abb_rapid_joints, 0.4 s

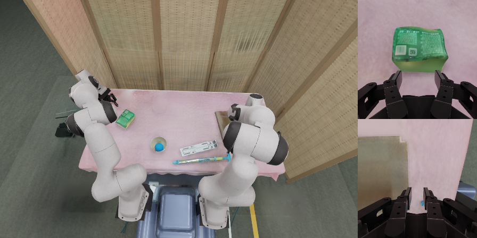R joints -6 7 -16 -135 -9 127 20, 402 -437 137, -29 -6 -96, -94 -17 30, 21. L joints 30 45 0 -79 -17 96 107, 565 504 118, -22 -48 -85, -91 42 0, 55. Camera -171 -36 1248, 52 4 -85, 8 -100 1
T_ROB_R: MoveAbsJ [-5.6,7.0,-15.8,-135.1,-9.1,126.6,19.9], vmax, fine, tool0;
T_ROB_R: g_MoveTo 21.1;
T_ROB_L: MoveAbsJ [30.4,44.6,0.2,-78.6,-17.4,95.9,106.6], vmax, fine, tool0;
T_ROB_L: g_MoveTo 54.8;

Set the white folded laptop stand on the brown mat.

T_ROB_R: MoveAbsJ [-2.1,4.0,-12.7,-140.4,-0.4,130.8,17.2], vmax, fine, tool0;
T_ROB_R: g_MoveTo 21.2;
T_ROB_L: MoveAbsJ [30.3,44.7,0.3,-78.5,-17.4,96.0,106.5], vmax, fine, tool0;
